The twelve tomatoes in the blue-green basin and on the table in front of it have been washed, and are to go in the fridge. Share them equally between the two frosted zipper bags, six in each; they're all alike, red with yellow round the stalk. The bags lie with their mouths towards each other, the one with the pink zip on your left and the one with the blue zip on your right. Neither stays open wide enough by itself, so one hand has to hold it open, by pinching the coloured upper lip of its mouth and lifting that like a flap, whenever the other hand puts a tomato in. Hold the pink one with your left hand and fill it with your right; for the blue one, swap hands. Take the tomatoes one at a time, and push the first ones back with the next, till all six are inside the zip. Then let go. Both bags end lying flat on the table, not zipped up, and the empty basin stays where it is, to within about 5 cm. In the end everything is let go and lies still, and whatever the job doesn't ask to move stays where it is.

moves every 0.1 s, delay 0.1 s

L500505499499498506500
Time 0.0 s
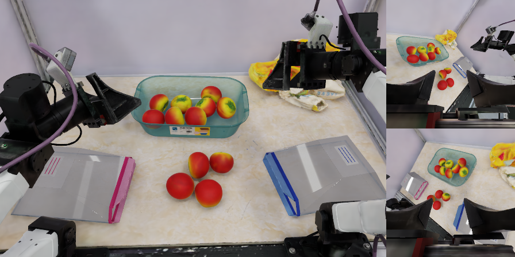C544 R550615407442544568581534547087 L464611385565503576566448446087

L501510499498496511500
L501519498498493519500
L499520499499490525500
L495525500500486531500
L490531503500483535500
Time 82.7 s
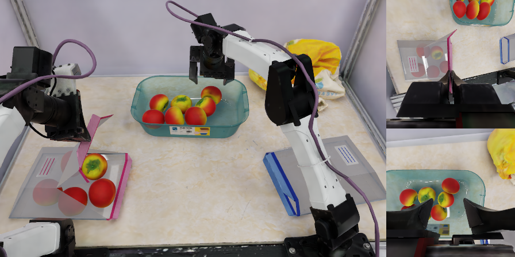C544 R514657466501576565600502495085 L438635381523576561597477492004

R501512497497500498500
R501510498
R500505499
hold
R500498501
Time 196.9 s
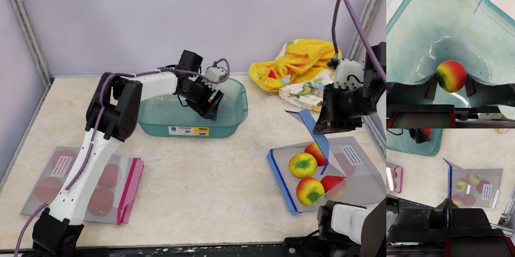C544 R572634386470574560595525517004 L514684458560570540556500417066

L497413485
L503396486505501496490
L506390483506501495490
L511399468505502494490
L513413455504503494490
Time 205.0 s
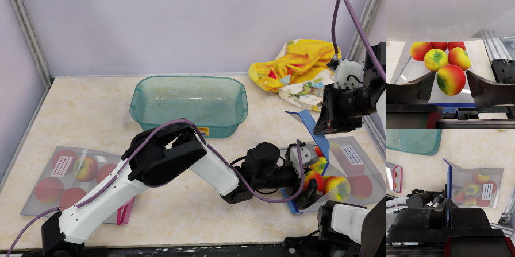C544 R572635386470575560595525517004 L583677379598511517517501401086

hold
L493497498500499500500
L487494498499497501500
L474488497499495501500
L467474498500493500500
R500502499 L457461502500491498500
R499504498500500498496 L451453506501490497500
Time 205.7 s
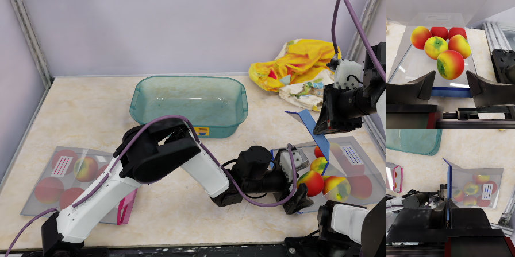C544 R572635386470575560595525517004 L573680377596519521521500402086

R497507497501500497496 L446453513500489497500
R496510497501501495496 L444456519500488497500
R498515497500503493496 L442461527499487498500
R502521498499506491496 L440467530498486500500
R507523500499508488496 L440472529497486503500
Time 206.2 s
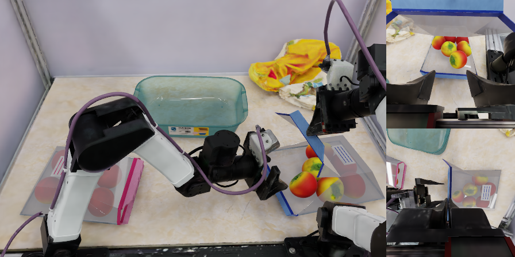C544 R567634384466572560594524525004 L552663380593518532533501405086

R510524501499510486496 L440475527496487504500
R511524502499511484496 L439479526495487505500
R513523503499512483496 L438483526494487506500
R515524504500513481496 L438487526494487508500
R518526504501513480497 L438489525493487508500
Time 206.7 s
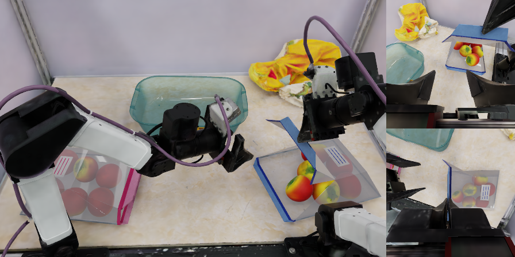C544 R562636382468573561594517529004 L530649390587518546547501412086

R519529505501514477497 L438491523493488509500
R520530505501514476497 L438494522492489509500
R520532505501514474497 L442497520492490509500
R521534505502515473497 L446498517492492509500
R521536506502515472497 L455498514493494509500
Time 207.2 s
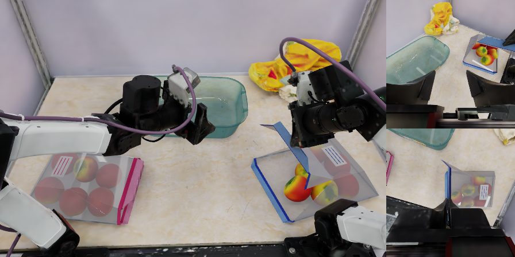C544 R557639380477573564595503530003 L503637402574524563565500424086

R521538506503515470497 L462494512494495508500
R522540507503515469497 L471490511496496506500
R524541507504515467497 L476489510497496505500
R527541506505516466496 L483491507497497504500
R530541505506516465496 L488493506498497503500
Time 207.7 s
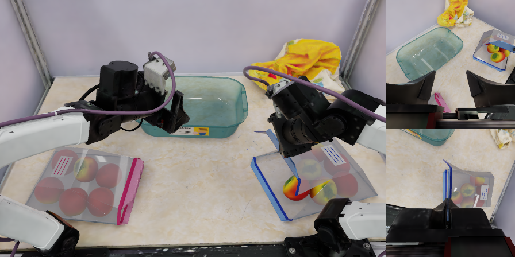C544 R552645380489574567594486530004 L488635407564533569573500432086

R533539504506515466496 L495494504
R536536504507514466496 L498495504
R539530504508513469495 L499493504
R542526503508512470495 L500492505
R544519503508512474529 L500491506
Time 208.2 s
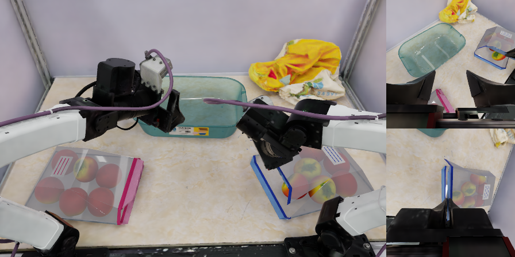C544 R547655380504574568591470528006 L485635406562537569574500433086

R545514503508511476529 L501491506
R546509504508510478525 L501492505
R544503505509508478500 L501496503
R544501506509507478500 L501501502
R545501505509507477500 L501502501
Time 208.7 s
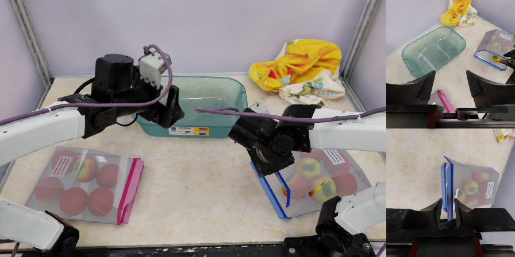C544 R547659380509575566591468524034 L485632407562535570575501433086

R543499506509506478500 L501503501
R534489507510505480500 L501503500
R524479509510504483500 L502502500
R510465509511504486500
R501452510511503489500
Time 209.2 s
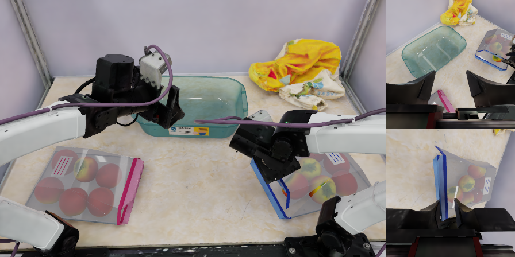C544 R553662378518575564588459523034 L485633408562536570575501433086

R496438510512502494540
R496433511511503498540
R503435510510503504540
R507440509507503507514
R511450506505502510510
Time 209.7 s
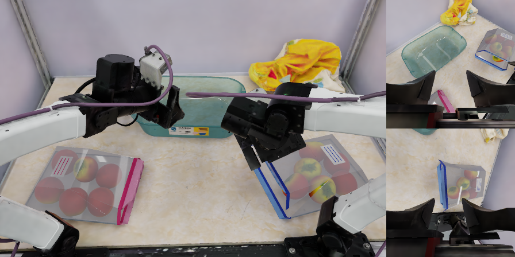C544 R547647378516574565590463521076 L485633408562536570575501433086

R511455506504502513500
R511464506503501512500
R509471506503500510500
R508479507504499504500
R506484508505499500500
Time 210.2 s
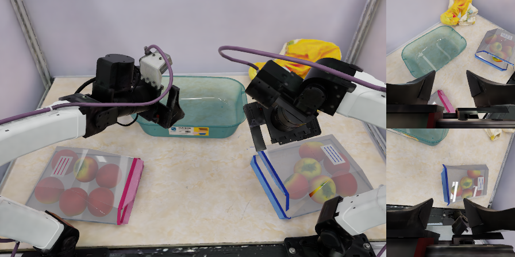C544 R548635378501578563597484518085 L485633408562536570575501433086

R505485509506499498500
R506485511507500497500
R507484512508501497500
R507484512509502497500
R507486512508502497500
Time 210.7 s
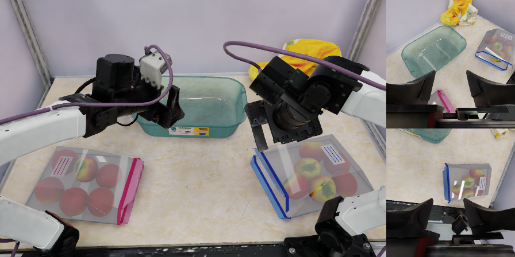C544 R548634377497580560597487521085 L485633408562536570575501433086

R508489510507503496500
R508493508506503496500
R506495506505502497500
R505498504503502497500
R502500502
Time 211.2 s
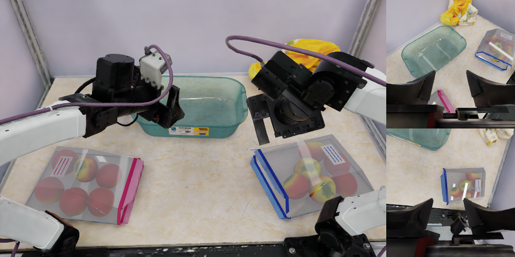C544 R549631379499576565597484519085 L485633408562536570575501433086

hold
hold
R500502499
R500502499
R500502499
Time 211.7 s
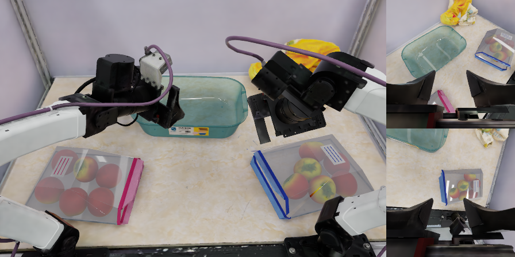C544 R550630380501575567597483518085 L485633408562536570575501433086

R499502498
R499502498
R499502499
R500501499
hold
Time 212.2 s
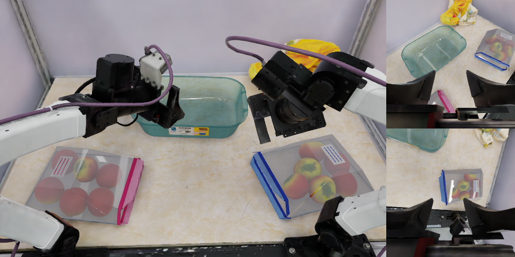C544 R550630380501575567597483518085 L485633408562536570575501433086

hold
hold
hold
hold
hold
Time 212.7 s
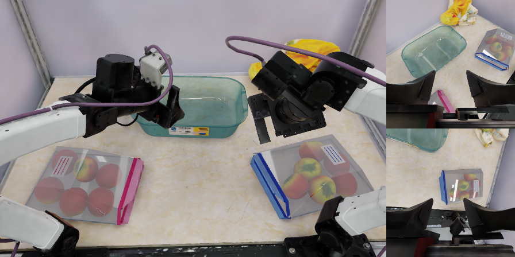C544 R550630380501575567597483518085 L485633408562536570575501433086

hold
hold
hold
hold
hold
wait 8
done
